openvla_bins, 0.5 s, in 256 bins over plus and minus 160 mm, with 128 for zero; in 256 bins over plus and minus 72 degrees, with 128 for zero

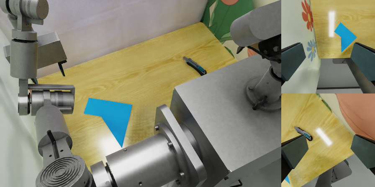R 463 -173 1063, -10 28 96, 95 32 1, 82. L -305 -60 828, 2 55 83, 91 -35 21, 82. Camera 992, 0 -54 -84

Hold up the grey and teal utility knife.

79 124 161 122 117 100 232 128 128 128 128 128 128 255
